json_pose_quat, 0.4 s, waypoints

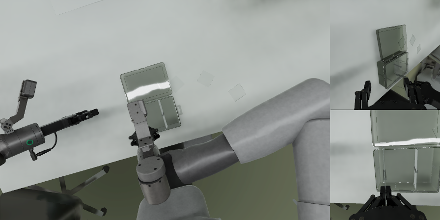R 219 37 117, 19 15 -97, -3 -99 -16, 1. L 321 169 150, 0 -71 -71, -1 -71 71, 65. Camera 381 -93 762, -19 7 -98, -29 -96 -1
{"right": {"position": [0.219, 0.037, 0.117], "rotation": [0.077, -0.992, 0.021, -0.096], "gripper": 0.001}, "left": {"position": [0.321, 0.169, 0.150], "rotation": [0.382, 0.924, -0.002, 0.003], "gripper": 0.065}}

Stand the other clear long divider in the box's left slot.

{"right": {"position": [0.210, 0.025, 0.116], "rotation": [0.022, -0.994, 0.008, -0.106], "gripper": 0.000}, "left": {"position": [0.321, 0.169, 0.151], "rotation": [0.382, 0.924, -0.003, 0.002], "gripper": 0.064}}
